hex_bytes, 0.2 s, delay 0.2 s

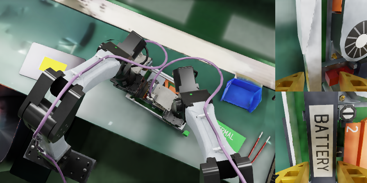R 110 1029 185, -16 98 8, 53 2 85, 29. L -8 1036 258, 29 94 -17, 81 -34 -48, 39. Camera 1064, 0 97 24, 100 0 0

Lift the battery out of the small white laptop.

800800800800800800C9B8037FC7FF8058017F9ABE
